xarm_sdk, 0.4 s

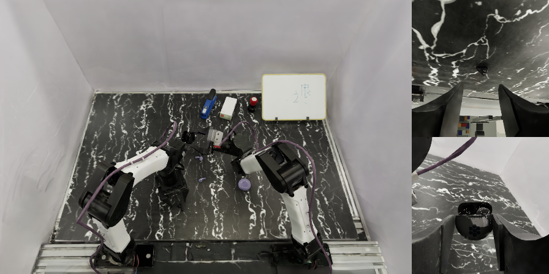R 402 80 141, 19 96 18, 87 -25 43, 50. L 187 132 41, -21 -8 -98, 38 -92 -1, 47. Camera -123 31 975, 53 -1 -84, -1 -100 0
right.set_servo_cartesian([401.9, 79.7, 140.5, 66.8, -62.3, -170.4])
right.set_gripper_position(467)
left.set_servo_cartesian([186.7, 132.2, 40.6, -179.7, 12.7, 22.6])
left.set_gripper_position(444)

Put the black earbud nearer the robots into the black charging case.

right.set_servo_cartesian([401.9, 79.7, 139.2, 66.9, -62.4, -170.5])
right.set_gripper_position(361)
left.set_servo_cartesian([189.7, 132.2, 32.6, -179.9, 12.5, 22.7])
left.set_gripper_position(453)
